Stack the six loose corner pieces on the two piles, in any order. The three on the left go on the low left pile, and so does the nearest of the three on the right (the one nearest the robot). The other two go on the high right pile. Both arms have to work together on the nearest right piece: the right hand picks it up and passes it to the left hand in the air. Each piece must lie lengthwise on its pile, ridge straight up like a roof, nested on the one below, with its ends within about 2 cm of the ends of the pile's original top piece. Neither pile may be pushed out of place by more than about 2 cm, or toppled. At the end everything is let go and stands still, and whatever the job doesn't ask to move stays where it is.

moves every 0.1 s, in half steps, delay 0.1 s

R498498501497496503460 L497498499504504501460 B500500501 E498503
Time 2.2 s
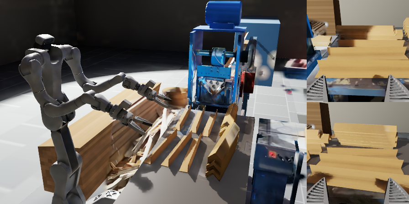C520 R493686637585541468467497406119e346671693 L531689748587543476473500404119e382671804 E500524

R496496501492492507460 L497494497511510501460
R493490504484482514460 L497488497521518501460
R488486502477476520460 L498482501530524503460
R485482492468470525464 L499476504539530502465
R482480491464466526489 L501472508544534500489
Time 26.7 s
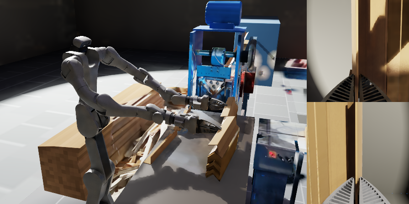C520 R586670597588501453500400499007e426655640 L622678707594502465498600500008e482637787 E500524

R490544501503500509500 L491548505504500511500
R490544501503500509500 L492548507501500510509
R489540504503500509514 L492542507501500510514
R487540506505500509505 L490540508501498510500
R484524508503500508500 L486520509503498508500
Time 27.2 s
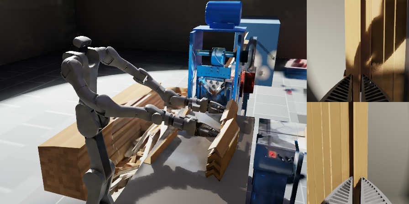C520 R584676598588506454505400496015e425655639 L621685708593509465492600503019e481638788 E500524

R477514508503500508500 L481512513503498508495
R482510504 L488508513501500504495
R492510501 L495508510
R496512501 L498506505
R496512501 L499506503
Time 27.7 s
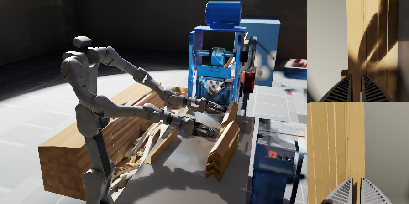C520 R582677599588510454508400494014e423656637 L618686709593512466489599504017e481638791 E500524

R496512501 L499506503
R496512501 L499506503
R496508499 L499504503
R498504501
hold
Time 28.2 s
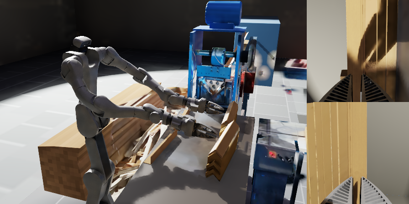C520 R581678599588510454509401494014e422656637 L618687709593512465489599504017e480638792 E500524

hold
hold
R485502499503498503516 L483500506503498508514
R470502500506496506516 L464498512505498515514
R438502492513492512510 L433490527509498525508
R415504487519488517500 L409486538512496534500
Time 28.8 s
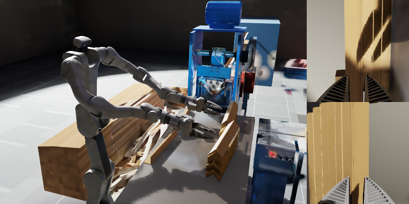C520 R577679601589515457513401492028e417656631 L612688710592521466480598506030e480636797 E500524

R392504481522484522500 L392482544514496540500
R378508483526480525500 L387478546516496539500
R372506485526480525500 L395478545515496537500
R373512489524480526500 L401486539512496536500
R380514491521480524500 L397494538513496538500
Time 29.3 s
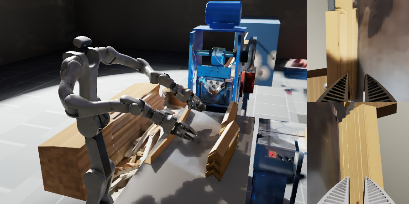C520 R550680599588541477535410474029e392646609 L584688719578556473446583517030e477622813 E500524

R387514491521482522500 L391504540516498539500
R382520490523482524500 L395506539515498537500
R376524490524480526500e419426480 L402506534512496536500e504466505
R375530486524480526500e432446492 L428504525509496526500e504476501
R366552492527480529500 L455500516506498517500
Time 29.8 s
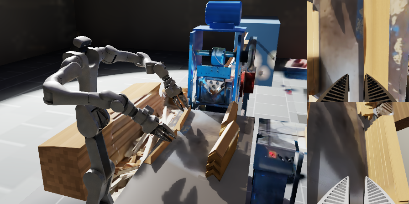C520 R521682597580560503557426464029e371628600 L556693728553583484421556524030e478611816 E500524

R372564498525482529500 L482498508503500508500
R382570501524482528500 L497498503
R417548504519488519500
R455514499512492509500 Le503484497
R481500500505496502500e498524507 Le503484497
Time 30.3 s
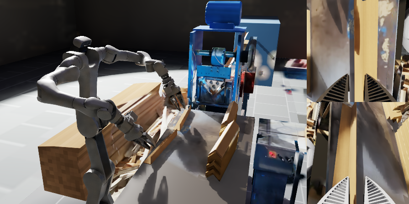C520 R495693596564573525575447462029e363626600 L551694730548586486417550525030e478609816 E500524

R501492502e500522506 L508486499
R499504504 L503498501
hold
hold
hold
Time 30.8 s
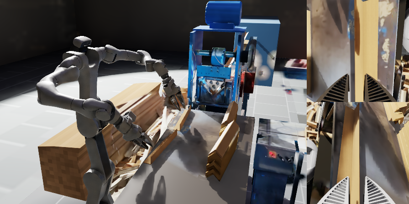C520 R494693596564572527576447462029e363629601 L552693730549586485418551525030e478607816 E500524

hold
hold
hold
R507510495 L506512498
R513522494 L513524495
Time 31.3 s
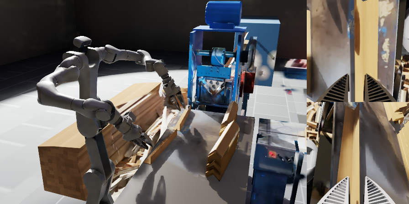C520 R494693596564572527576447462029e364630602 L552693730549586486418551525030e479607816 E500524

R524536490 L520546491
R533540486e547578526 L523558488
R536530494e547570526 L519554489
R529524503 L514544491
R518510502503500497470 L506526494500500500470
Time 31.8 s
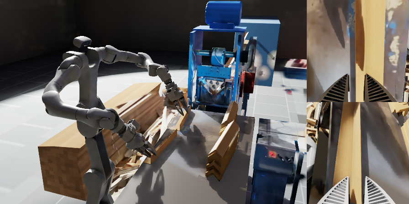C520 R498704593563573526576448461029e371642605 L558703729550586486418552525030e480612813 E500524

R507500502501500497470 L499512496500500500470
R501496504500498500485 L497504499500500500489
R498502505500498500487 L497504499501500502490
R497502503500498500488 L497504499501500502490
R497504503500500500489 L497504499501502502491
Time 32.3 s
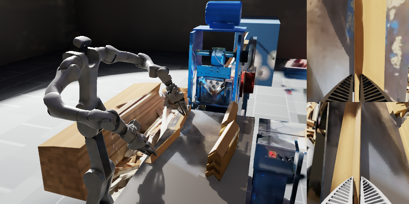C520 R500703593565571527575447461012e372644606 L559704728550586486418552524011e480613812 E500524

R497490503497502497490 L497492499501502496491
R496476501492504494490 L497478499499500492491
R494464502490506491491 L500458500495500487491
R493456505490506489500e449496507 L503444501493500481493
R504458505491500486500e470520517 L519436500492500471500
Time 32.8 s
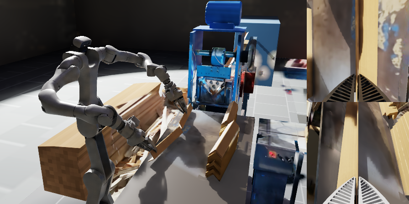C520 R501695592571568520569439462004e366640605 L558698727555582484422558524004e479612815 E500524

R514472510494496483500 L534432494490502465500
R547452501491494475497 L557430487486502460500
R570436495490492472497 L576428482484502455500
R591428487489490470497e570530507 L584440475484504455498
R607416480488488466497e594530509 L588452473486504458498
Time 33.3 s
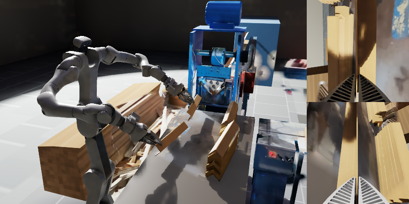C520 R510685590581556517559425470004e368645607 L573678724580555474448584516003e475616819 E500524

R615414483490488465497 L601466467489504463498
R616410481491488467497 L611472459490504465498
R606418482490490472497 L625474452489504468498e521558444
R597422485491490474497 L633478449489504468498e526556428
R569440493495492479497 L614494452491504475498
